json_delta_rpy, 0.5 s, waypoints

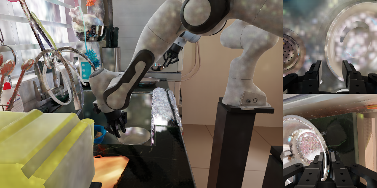R 356 -611 111, 47 -6 -88, -88 11 -47, 8. L 595 -97 -149, -22 -25 -94, -56 -76 33, 30. Camera 432 704 296, 7 -95 -29, -100 -7 0

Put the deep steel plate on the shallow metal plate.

{"right": {"position": {"x": 0.1, "y": -0.1, "z": 0.2}, "grip": 0.00}, "left": {"position": {"x": 10.7, "y": 0.1, "z": -15.7}, "rotation": {"roll": -0.4, "pitch": -1.6, "yaw": -1.2}}}
